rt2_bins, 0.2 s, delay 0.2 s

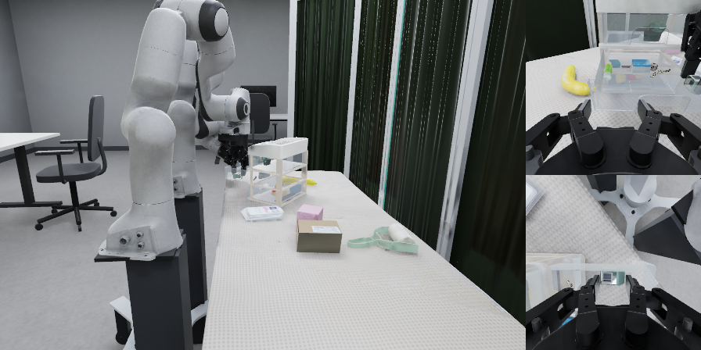R 237 198 104, -3 -8 -100, -78 62 -3, 38. L 278 344 88, 72 -56 -41, -62 -79 0, 66. Camera 241 -1128 440, 7 96 -26, 100 -7 0

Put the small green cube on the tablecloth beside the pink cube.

0 128 128 131 129 128 128 203 128 128 128 128 128 128 102
